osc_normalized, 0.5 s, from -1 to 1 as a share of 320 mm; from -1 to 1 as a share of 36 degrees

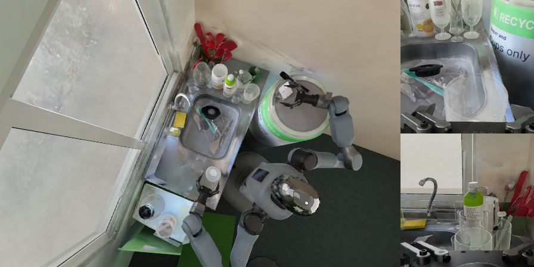R 300 -444 267, 89 40 -24, 40 -91 -1, 103. L 294 181 178, 23 -82 -53, -96 -27 -1, 102. Camera 391 141 1454, 10 -9 -99, -76 -66 -1

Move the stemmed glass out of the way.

[0.000, 0.000, 0.000, 0.000, 0.000, 0.000, -1.00, 0.018, -0.069, -0.042, 0.005, -0.007, 0.001, -0.44]
